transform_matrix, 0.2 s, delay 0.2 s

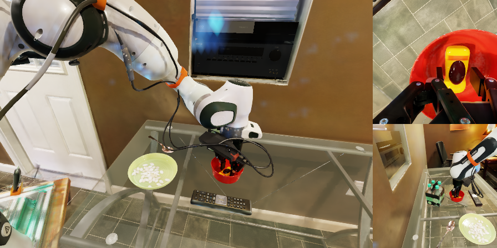R 687 54 26, 1 0 -100, -31 95 0, 41. Camera 338 -379 544, 33 80 -51, 93 -38 1
matrix: -0.952 -0.306 0.008 0.687 -0.306 0.952 -0.001 0.054 -0.007 -0.003 -1.000 0.026; gripper: 0.041

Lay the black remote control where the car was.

matrix: -1.000 0.007 0.000 0.648 0.007 1.000 0.003 0.009 0.000 0.003 -1.000 0.099; gripper: 0.042
